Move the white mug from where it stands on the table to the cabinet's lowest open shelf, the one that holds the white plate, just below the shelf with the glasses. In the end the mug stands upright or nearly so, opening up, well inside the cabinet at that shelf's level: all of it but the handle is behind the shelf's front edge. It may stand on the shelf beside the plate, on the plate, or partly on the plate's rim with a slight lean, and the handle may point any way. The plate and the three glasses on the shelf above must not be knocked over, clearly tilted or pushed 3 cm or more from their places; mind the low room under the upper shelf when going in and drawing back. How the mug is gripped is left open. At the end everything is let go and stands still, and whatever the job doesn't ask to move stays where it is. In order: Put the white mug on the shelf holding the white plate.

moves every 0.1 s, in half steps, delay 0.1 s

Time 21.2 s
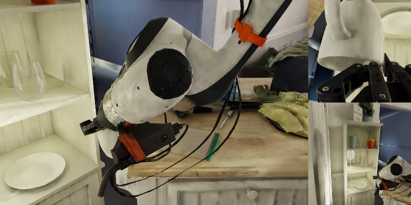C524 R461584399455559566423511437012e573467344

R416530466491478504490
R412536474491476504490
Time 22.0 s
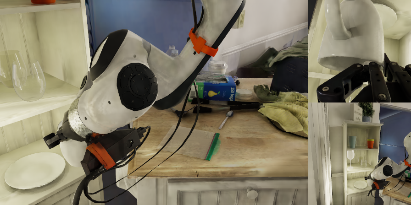C524 R437590396441558556439512422012e557476352

R428552517488478501490
R430556527488484501490
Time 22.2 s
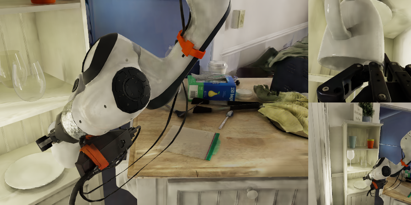C524 R432591397438557553442513419012e554478354

R428558530488486501490
R422560534488486501490
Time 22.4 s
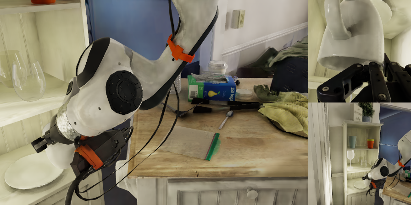C524 R428594400436557552444513418012e550482358

R435554525487488500490
R434558527488490498490
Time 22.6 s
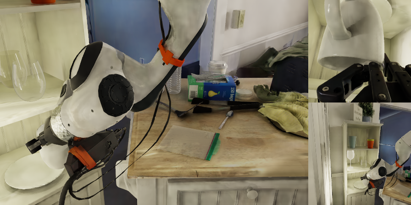C524 R423596402435557550446512417012e547486360

R432560530490492497490
R431558532490492497490
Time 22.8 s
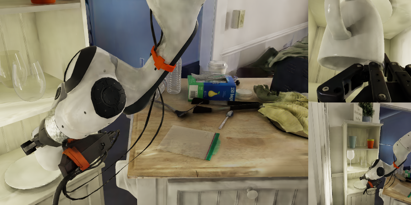C524 R417600405435557549447511416012e543491363

R431562534490494497490
R434562531490494497490
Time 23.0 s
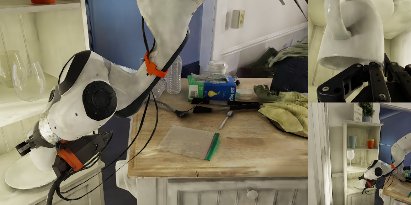C524 R414602407435557549447511416012e540495365

R445556523490494497490
R452552518492494498490
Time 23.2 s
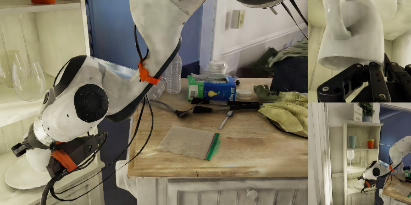C524 R409605411435558549446511416012e537501367

R458546512492494498490
R464540508492492498490
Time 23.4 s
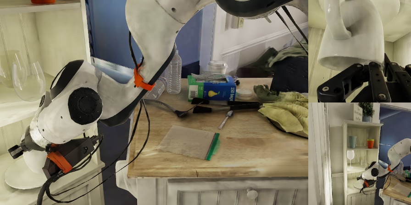C524 R406608413435558549446511416012e535504368

R469538504491492500490
R474536502491494500490
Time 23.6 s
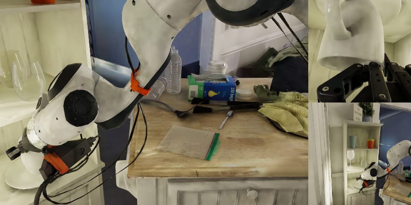C524 R404609413435558549447511416012e534507369

R480532503492494498490
R484532501492494498490
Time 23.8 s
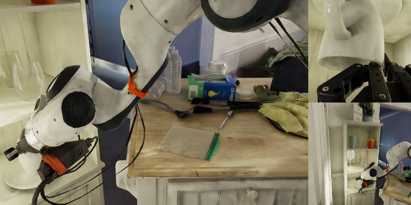C524 R403610414435558549447510416012e533509370

R485532499494494499490
R488532498494494499490
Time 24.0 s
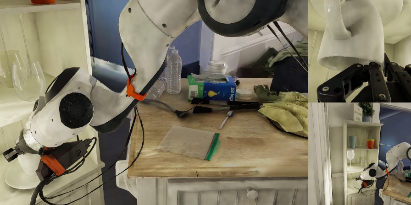C524 R401611415435558549447511416012e532510370

R490532497494494499490
R493528496494494499490
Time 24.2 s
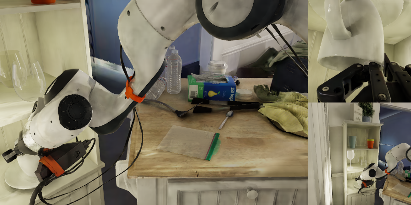C524 R401612415435558549447511416012e532512370

R496524495494494499490
R497520496494494499490
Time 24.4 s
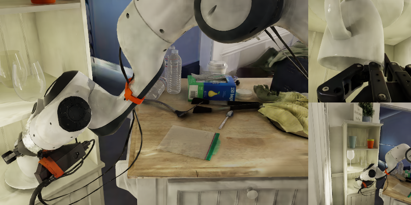C524 R400613415435558549447511416012e531513370

R498518495494494499490
R499518493492494498490
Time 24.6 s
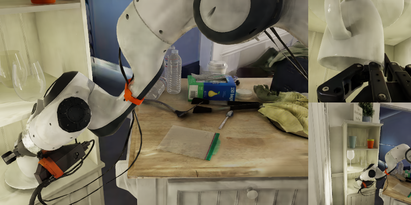C524 R400613415435558549447511416012e531513370

R499518493492494498490
R500516496494496499490
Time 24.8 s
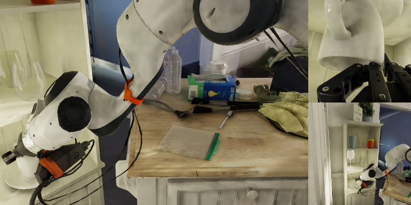C524 R400614415434559547448510415012e531514371

R499512497
R499506497
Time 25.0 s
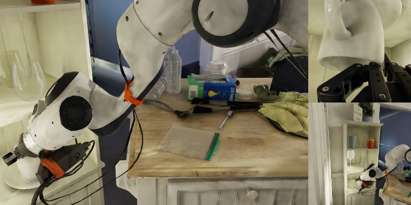C524 R400615415434560546449509415012e531514371

hold
hold
